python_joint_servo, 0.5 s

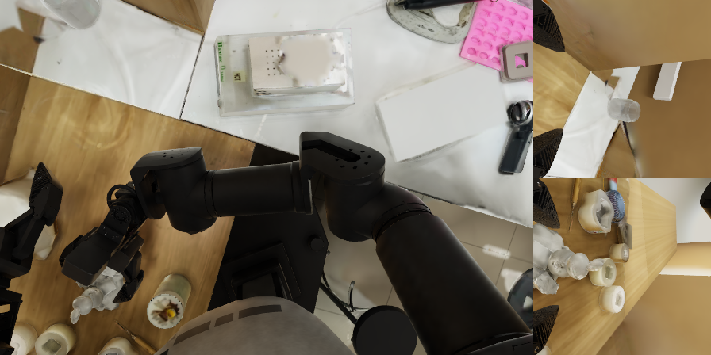R joints -36 -7 85 -79 -15 1 50, 120 271 64, -55 73 -39, 80 60 1, 92. L joints 24 23 19 -158 64 72 33, 372 220 211, 80 -13 -59, -16 -99 1, 92. Camera 277 -105 710, -10 -4 -99, -34 -94 7
right.servo_j([-0.636, -0.117, 1.477, -1.373, -0.263, 0.026, 0.879])
right.gripper.move(0.092)
left.servo_j([0.417, 0.408, 0.332, -2.753, 1.111, 1.265, 0.570])
left.gripper.move(0.092)

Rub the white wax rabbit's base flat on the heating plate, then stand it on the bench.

right.servo_j([-0.593, -0.010, 1.513, -1.247, -0.225, -0.008, 0.840])
